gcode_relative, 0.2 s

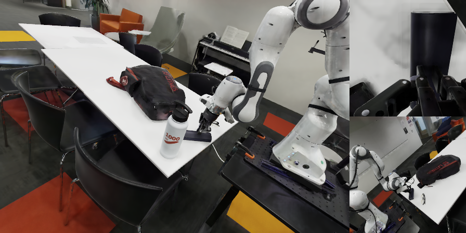R 410 98 51, 16 -1 -99, -71 70 -12, 12. Camera 176 840 624, 40 -72 -57, -76 -61 23

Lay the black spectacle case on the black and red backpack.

G91 G1 X-0.8 Y0.0 Z0.1 A-0.2 B0.1 C0.0 S52.7
